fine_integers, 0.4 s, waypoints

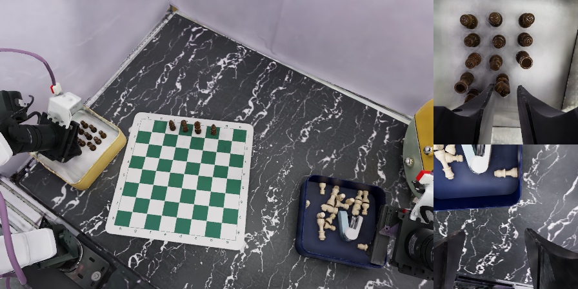R 355 -253 157, 31 10 -95, 31 -95 0, 69. L 203 472 47, 55 1 -83, 6 -100 3, 26. Camera 143 -8 768, 33 22 -92, 54 -84 -1
35539,-25314,15671,-30107,-4721,-5033,6941,20327,47216,4681,29988,977,9000,2561

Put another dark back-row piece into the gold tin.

35519,-25294,15665,-30112,-4725,-5017,6992,23514,48413,14177,30456,2399,9259,2485
